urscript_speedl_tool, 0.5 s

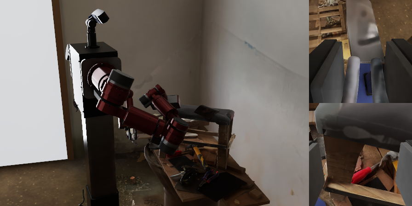R 77 665 1719, 19 65 73, 98 -12 -15, 45. L -126 852 1753, 12 75 -65, -97 -7 -25, 24. Camera 997, 0 34 94, 100 0 0

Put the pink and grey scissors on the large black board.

speedl(in_tool([-0.156, -0.233, 0.086, 0.56, -0.21, -0.29]), a=5) # right
rq_move(107) # right
speedl(in_tool([0.000, 0.000, 0.000, 0.00, 0.00, 0.00]), a=5) # left
rq_move(213) # left
